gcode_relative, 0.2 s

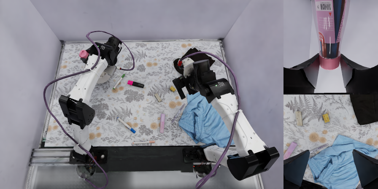R 319 -215 191, 54 18 -82, 49 -86 13, 93. L 469 290 249, 40 67 -62, -90 41 -14, 42. Camera 4 9 896, 37 0 -93, -1 -100 -1

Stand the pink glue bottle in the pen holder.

T2 G91 G1 X13.6 Y-4.7 Z2.2 A4.1 B1.0 C-1.6 S0.5
